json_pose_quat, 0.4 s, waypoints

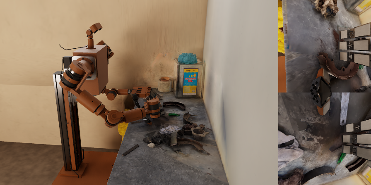R 445 -12 24, 28 -16 -95, -68 -73 -8, 73, tips -132 -44 138, -177 -127 124, -152 -157 130, -126 -181 117. L 368 208 31, -3 9 -100, 75 66 4, 65, tips -132 56 132, -158 128 129, -134 157 128, -108 181 116. Camera 511 -1715 871, -9 93 -34, 99 10 0
{"right": {"position": [0.445, -0.012, 0.024], "rotation": [0.021, 0.915, -0.369, 0.161], "gripper": 0.073, "thumb": [-0.132, -0.044, 0.138], "index": [-0.177, -0.127, 0.124], "middle": [-0.152, -0.157, 0.130], "ring": [-0.126, -0.181, 0.117]}, "left": {"position": [0.368, 0.208, 0.031], "rotation": [0.031, -0.410, -0.911, -0.033], "gripper": 0.065, "thumb": [-0.132, 0.056, 0.132], "index": [-0.158, 0.128, 0.129], "middle": [-0.134, 0.157, 0.128], "ring": [-0.108, 0.181, 0.116]}}

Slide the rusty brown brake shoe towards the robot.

{"right": {"position": [0.441, -0.014, 0.024], "rotation": [0.019, 0.919, -0.359, 0.161], "gripper": 0.072, "thumb": [-0.132, -0.044, 0.139], "index": [-0.176, -0.127, 0.126], "middle": [-0.152, -0.157, 0.129], "ring": [-0.126, -0.182, 0.117]}, "left": {"position": [0.368, 0.208, 0.027], "rotation": [0.031, -0.409, -0.911, -0.033], "gripper": 0.055, "thumb": [-0.131, 0.056, 0.132], "index": [-0.148, 0.120, 0.129], "middle": [-0.124, 0.148, 0.128], "ring": [-0.101, 0.173, 0.117]}}
